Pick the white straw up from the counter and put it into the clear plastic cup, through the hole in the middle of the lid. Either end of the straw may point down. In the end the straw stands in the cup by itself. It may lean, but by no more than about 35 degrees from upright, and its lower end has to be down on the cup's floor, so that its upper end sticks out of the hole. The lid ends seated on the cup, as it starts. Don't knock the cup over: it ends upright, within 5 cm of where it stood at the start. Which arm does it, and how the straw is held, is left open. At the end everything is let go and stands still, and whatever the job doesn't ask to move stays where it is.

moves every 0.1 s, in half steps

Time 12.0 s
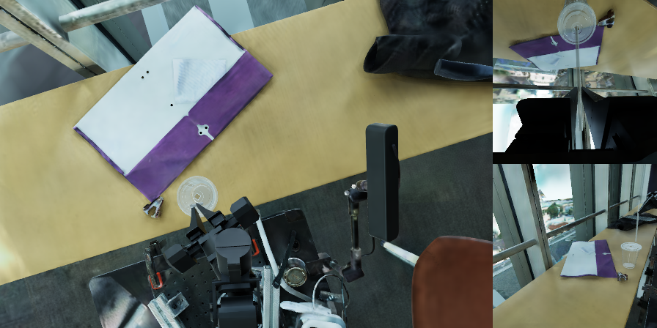C588 R473715233455563563418498443004

R486514514
R489516511
R490518510
R493518508
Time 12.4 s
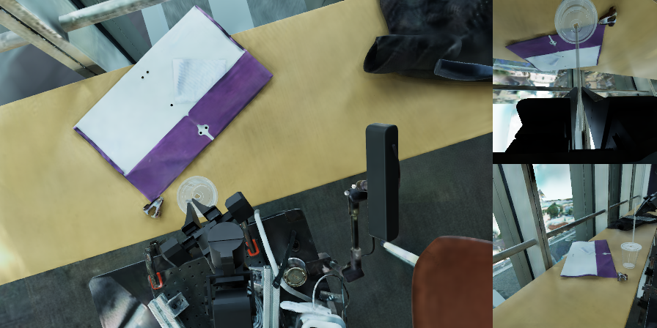C588 R470718235455563563418498443004

R496516508
R496514508
R495512507
R497514502
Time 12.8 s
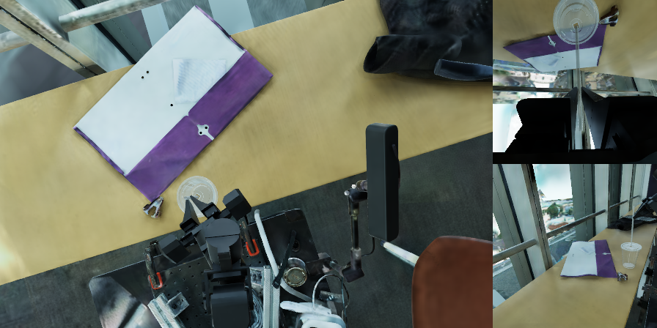C588 R469721236455563563418499443004

R501514502
R501518502
R502518499
R502522499
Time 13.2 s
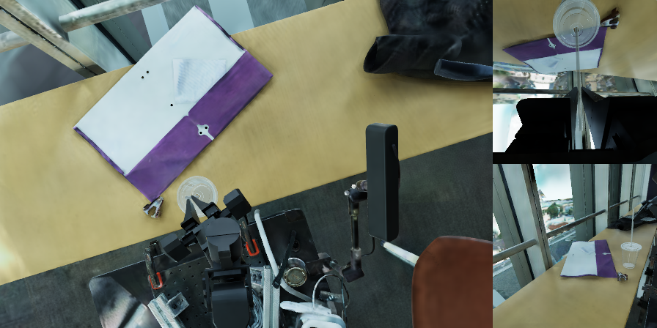C588 R470724236455563563418498443004

R502524499
R502526499
R500526500
R501526502
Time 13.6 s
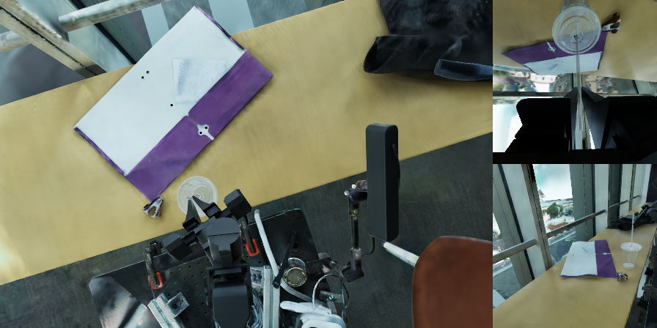C588 R470729235455563563418498443004

R501526502
R500528500
R500528500
R500528500
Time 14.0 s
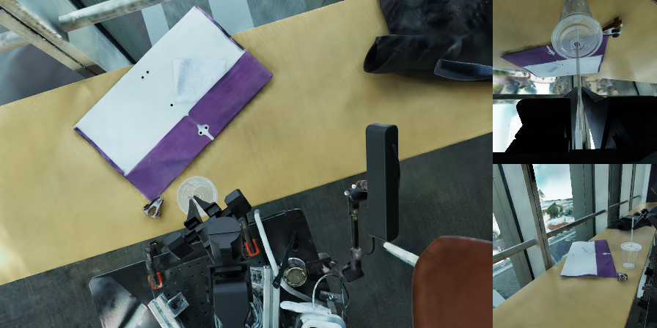C588 R470734235455563563418498443004

R500528500
R500520500
R500516500
R500518500
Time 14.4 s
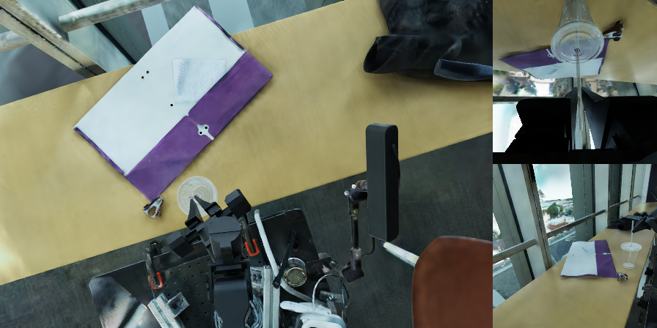C588 R470738235455563563418498443004

R500518500
R500516500
R500516500
R500518500
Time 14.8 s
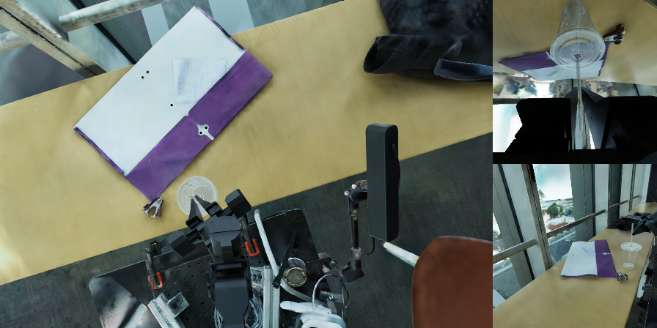C588 R470741235455563563418498443004

R500512500
R500512500
R500512500
R500512500
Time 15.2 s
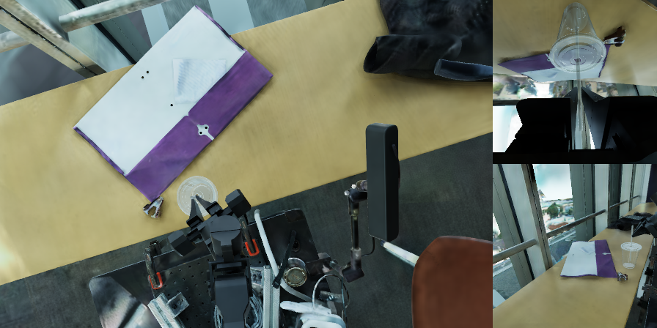C588 R470743235455563563418498443004

R500512500
R500512500
R500508500
R500506500
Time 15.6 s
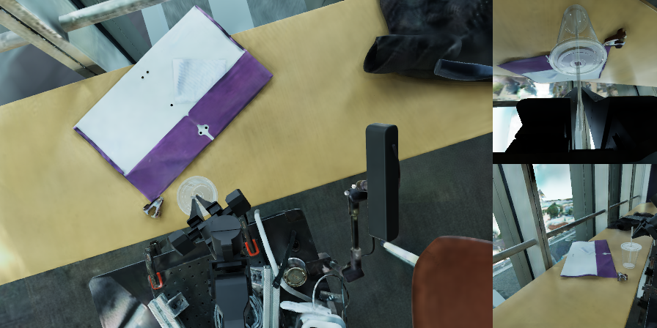C588 R470745235455563563418498443004

R500508500
R498510501
R500510500
R500510500
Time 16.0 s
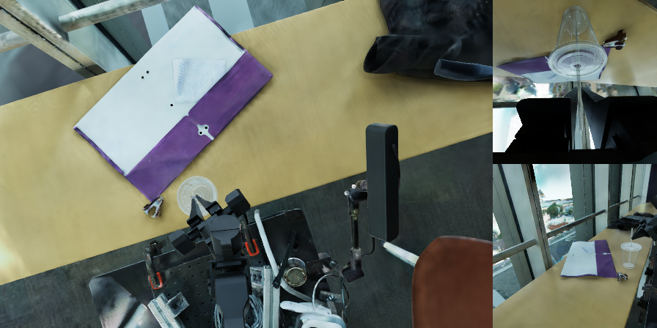C588 R470746235455563563418498443004

R500512500
R500510500
R501510502
R500508500
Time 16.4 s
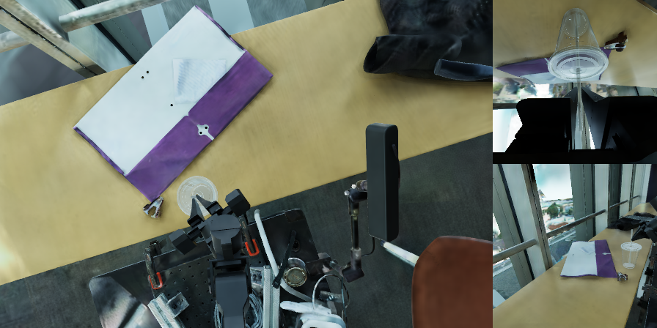C588 R470748235455563563418498443004

hold
hold
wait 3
R500500500501500502518
R500500500501500502518
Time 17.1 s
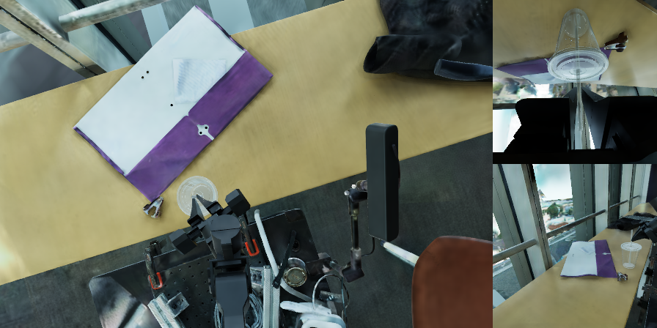C588 R470749235455563563418498443015

R502502499500500500516
hold
hold
hold
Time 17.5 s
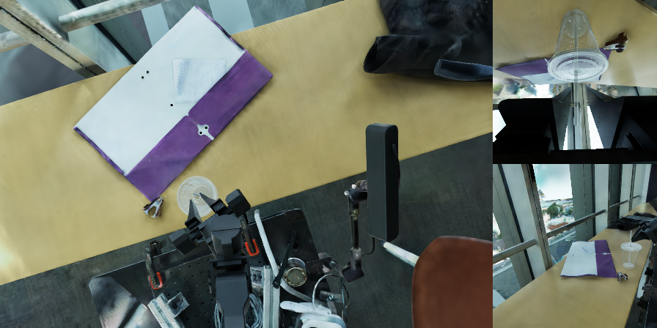C588 R470749235455563563418498443023

hold
R505490496500500500517
R508480491500500500517
R507480489500500500508
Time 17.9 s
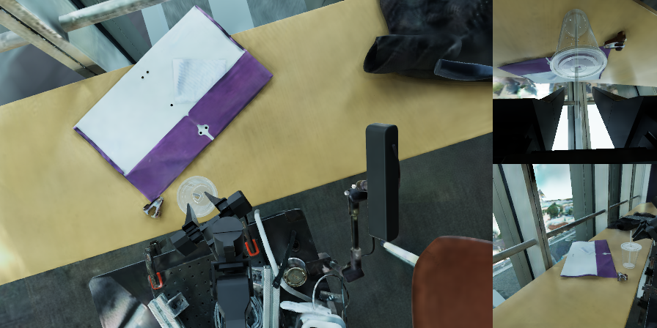C588 R471746234455563564417498444041

R505480491
R507478489
R506474488
R509474488
